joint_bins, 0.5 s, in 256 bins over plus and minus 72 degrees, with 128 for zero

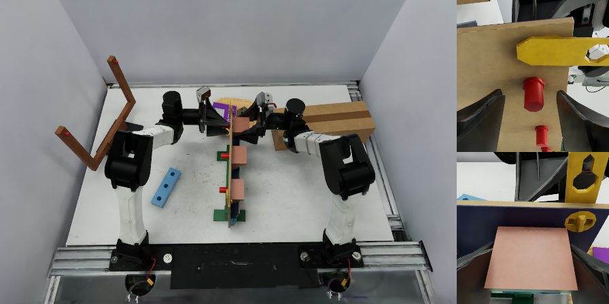R joints 16 114 65 52 -71 3, 395 -18 184, 3 100 2, 100 -3 0, 64. L joints -14 123 77 41 76 -78, 399 28 185, -2 -100 -4, -12 -3 99, 56. Camera -161 5 959, 51 1 -86, -1 -100 -2

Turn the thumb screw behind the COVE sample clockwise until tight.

128 128 128 128 128 128 65 128 128 129 125 128 130 159
